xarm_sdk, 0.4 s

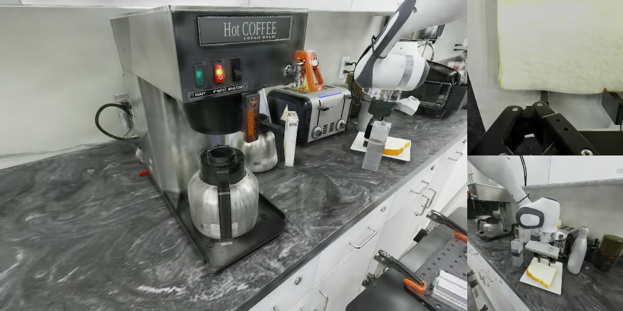R 484 -209 22, 5 3 -100, -33 94 1, 60. Camera 57 638 418, 76 -44 -48, -52 -85 -3
arm.set_servo_cartesian([483.7, -208.9, 21.7, 179.6, 3.3, -160.9])
arm.set_gripper_position(582)

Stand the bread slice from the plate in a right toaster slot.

arm.set_servo_cartesian([431.8, -206.8, 27.3, 179.7, -0.2, -144.2])
arm.set_gripper_position(580)
